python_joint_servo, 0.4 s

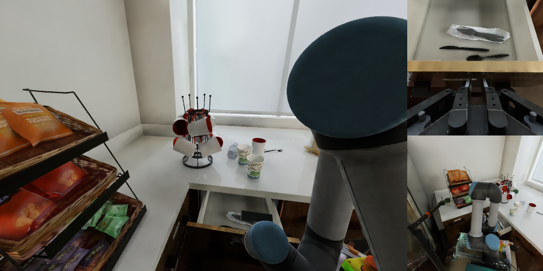R joints -183 -61 155 -206 -118 49, 356 0 -57, 31 -48 -82, -85 -53 0, 18. Camera 203 411 504, 64 -69 -34, -74 -68 0
arm.servo_j([-3.197, -1.068, 2.700, -3.591, -2.051, 0.857])
arm.gripper.move(0.018)

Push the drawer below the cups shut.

arm.servo_j([-3.297, -1.048, 2.668, -3.625, -2.013, 0.756])
